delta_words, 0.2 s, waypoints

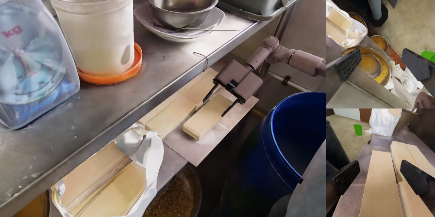R 196 682 634, -67 49 -56, -72 -22 66, 82. L -238 345 3, 8 100 2, 3 1 -100, 82. Camera 775, 0 74 67, 100 0 0

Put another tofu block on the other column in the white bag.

R left 7 down 10 away 1 tipnear 1
